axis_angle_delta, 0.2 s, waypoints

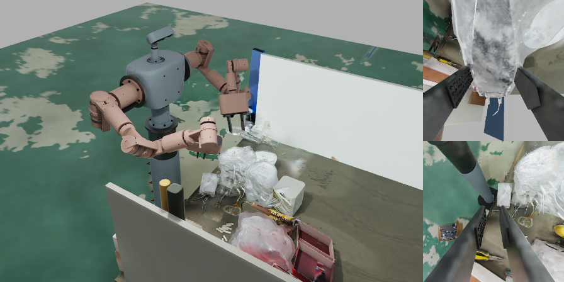R 430 -229 311, -38 38 -85, 86 49 -16, 20. L 436 77 281, 41 -38 -83, 57 82 -9, 60. Camera 1207 -1304 1294, -46 69 -56, 83 56 0

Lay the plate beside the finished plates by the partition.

right position: 0.0 0.0 0.0; rotation: -0.39 0.29 -0.88 0.3
left position: 4.0 9.3 -4.1; rotation: -0.07 0.29 0.96 21.4; gripper: 2.0
